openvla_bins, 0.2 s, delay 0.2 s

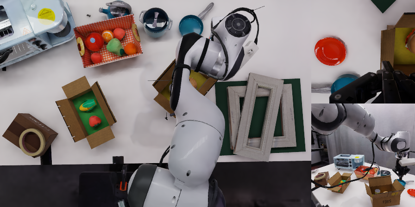R 219 -184 998, 1 6 100, -67 74 -3, 0. Camera 1165, 2 -6 -100

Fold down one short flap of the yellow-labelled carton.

126 131 148 128 128 128 0
